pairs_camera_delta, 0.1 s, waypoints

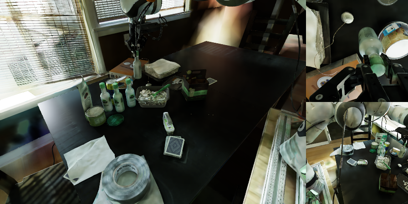R -93 -273 883, -7 75 66, -73 41 -54, 26. Camera 531, -4 -81 -59

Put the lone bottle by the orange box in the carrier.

position x=+37 y=-60 z=-56 rotation rx=-0.3 ry=+0.8 rz=-1.7 grip=-25
